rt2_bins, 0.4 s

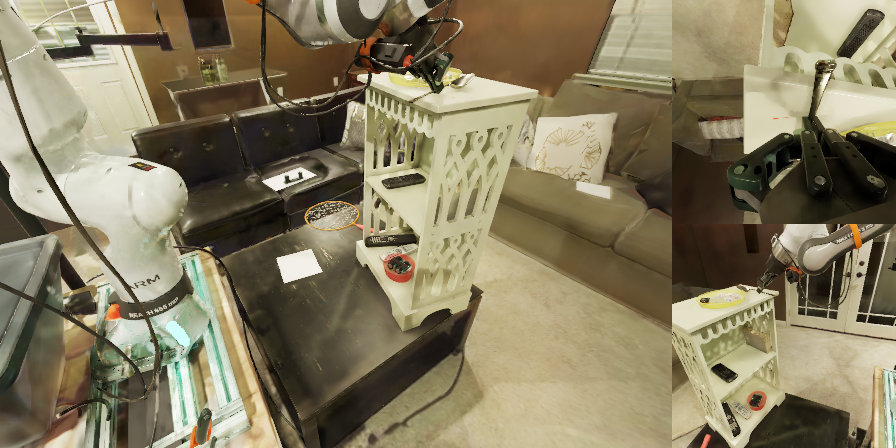R 654 -27 756, 66 2 -75, -4 100 0, 7. Camera 117 -530 894, 39 72 -58, 87 -50 -4

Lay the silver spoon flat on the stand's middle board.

0 109 131 160 128 128 128 255
